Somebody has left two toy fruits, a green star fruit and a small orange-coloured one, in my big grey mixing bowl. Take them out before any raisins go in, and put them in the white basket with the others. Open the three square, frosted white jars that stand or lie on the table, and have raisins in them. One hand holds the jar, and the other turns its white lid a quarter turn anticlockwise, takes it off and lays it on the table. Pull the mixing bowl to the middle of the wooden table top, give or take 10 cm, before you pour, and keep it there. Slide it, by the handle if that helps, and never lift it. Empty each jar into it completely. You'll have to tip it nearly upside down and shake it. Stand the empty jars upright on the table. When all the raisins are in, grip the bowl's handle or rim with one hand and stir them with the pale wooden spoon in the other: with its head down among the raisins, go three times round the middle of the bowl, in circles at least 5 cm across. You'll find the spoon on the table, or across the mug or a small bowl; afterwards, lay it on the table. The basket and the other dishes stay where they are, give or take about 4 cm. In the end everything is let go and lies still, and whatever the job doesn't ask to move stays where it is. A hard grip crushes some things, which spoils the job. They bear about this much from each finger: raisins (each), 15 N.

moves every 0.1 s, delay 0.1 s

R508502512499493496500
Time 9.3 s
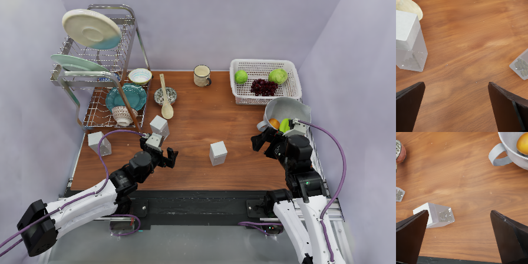C561 R563686347483545588590542496086 L470710348542530586591487460086

R517504524498487492500
R516504524499486492500
R511498529501477490500
R505487532507470489500
R505479528510475490500
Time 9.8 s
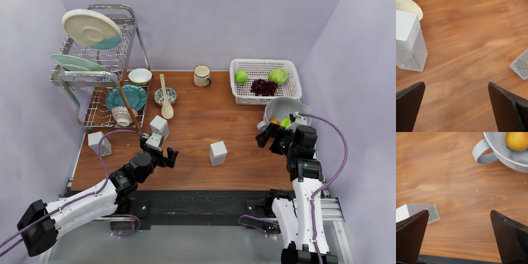C561 R571694353480557580593537497086 L470710348542530586591487460086

R511482533509474489500
R512483533509472488500
R518482538509469487500
R523488540507468486500
R520494535505467486500
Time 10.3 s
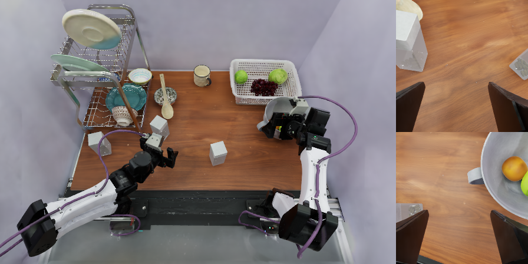C561 R578693366466559573594527522086 L470710348542530586591487460086

R519494531504467487500
R518492529505467487500
R519496528504467488500
R517502524504468488490
R516506522504468489490
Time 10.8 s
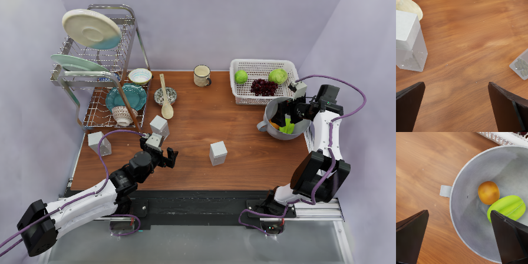C561 R588695382453566558584513553085 L470710348542530586591487460086

R512509518505470489492
R509509516506473489500
R505507510505478492500
R502506507505482492500
R501505507505485493500
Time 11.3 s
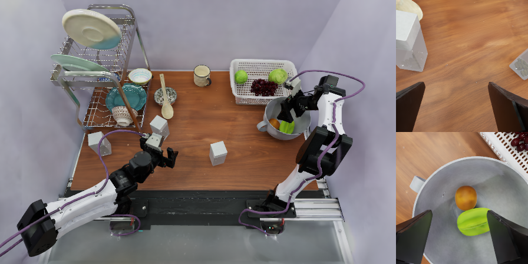C561 R594701390447571545565500576076 L470710348542530586591487460086

R500506505505488493500
R501505505504490494500
R500502504503492495500
R499503505503493496500
R499504505503494496500
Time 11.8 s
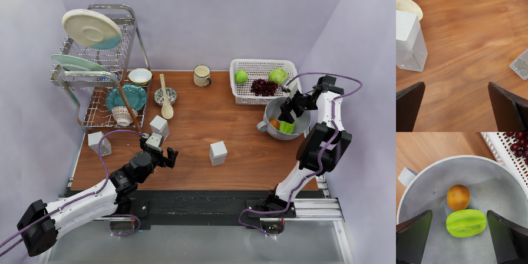C561 R595704392447573542556493583076 L470710348542530586591487460086

R499504506503494495500
R499506506503494495500
R499506505502495496500
R499506503501496498500
R499505501
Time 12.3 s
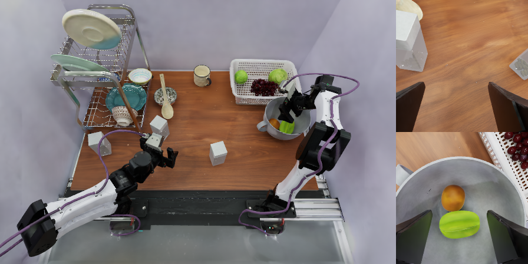C561 R595705393448575542551488585076 L470710348542530586591487460086

R499504500
R498503499
R498503499
R498502499
R498502499
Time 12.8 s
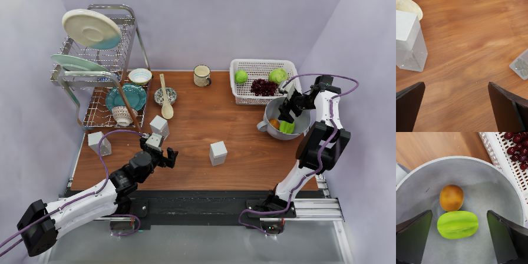C561 R595706394448575542550487586076 L470710348542530586591487460086

R498501499
R498500499
R498500498
R499500498
R499500498
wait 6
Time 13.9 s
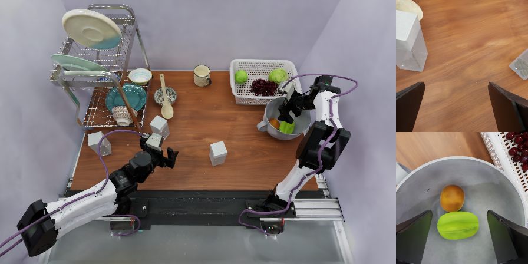C561 R595706394448575541549487586076 L470710348542530586591487460086

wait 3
R498514501498498503500 L509497500499504502500
R496529502495496506500 L518495499497509504500
R494542502492495509500 L526492499496512506500
R494539502493495509500 L525486500498512505500
R493536501494495509500 L529481499499514505500
R493533502495494509500 L531482498498516506500
